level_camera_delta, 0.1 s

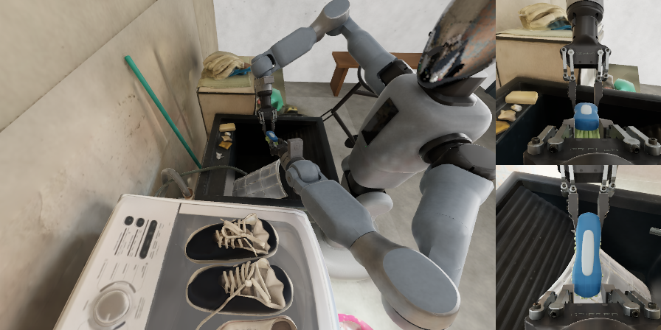R 100 650 694, 14 77 -63, -98 0 -22, 33. L 113 618 624, -19 38 90, 98 0 21, 29. Camera 1015, 0 79 62, 100 0 0

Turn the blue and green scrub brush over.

R500500500500500500492 L500500500500500500489
